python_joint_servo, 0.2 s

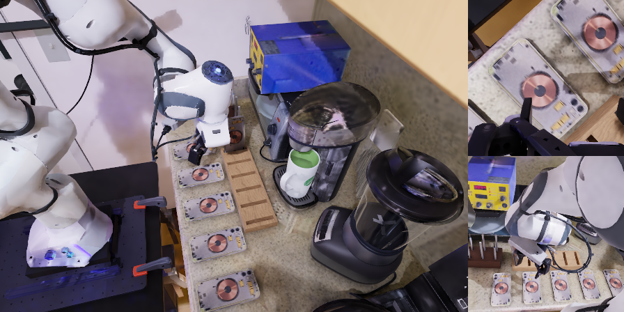R joints -28 -3 46 -152 28 143 34, 371 154 85, -13 23 -96, 67 74 8, 84. Camera 324 -455 749, 15 65 -75, 97 -23 0
arm.servo_j([-0.495, -0.060, 0.802, -2.657, 0.491, 2.500, 0.590])
arm.gripper.move(0.084)

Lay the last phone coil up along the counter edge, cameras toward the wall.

arm.servo_j([-0.593, 0.101, 0.702, -2.522, 0.666, 2.370, 0.612])
